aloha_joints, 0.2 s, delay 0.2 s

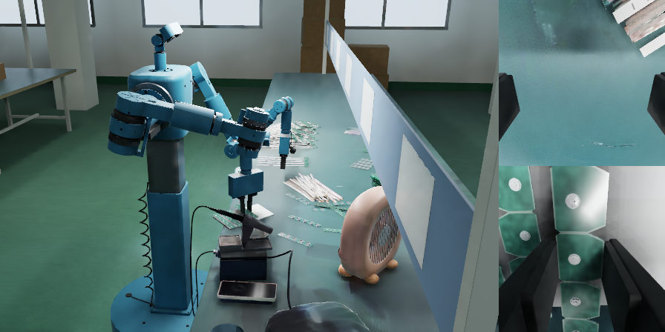R joints -16 102 -8 -75 76 82 -41, 323 -27 37, 0 -1 -100, 77 64 0, 24. L joints -117 -88 107 -107 -13 134 -24, 453 413 78, -4 1 -100, 0 -100 -1, 72. Camera 522 -1774 862, -10 93 -34, 99 11 0
[-2.040, -1.540, 1.873, -1.874, -0.231, 2.344, -0.411, 1.00, -0.287, 1.785, -0.146, -1.303, 1.318, 1.427, -0.712, 0.33]

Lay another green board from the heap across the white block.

[-2.040, -1.540, 1.873, -1.874, -0.231, 2.344, -0.411, 1.00, -0.287, 1.800, -0.166, -1.304, 1.321, 1.418, -0.694, 0.24]
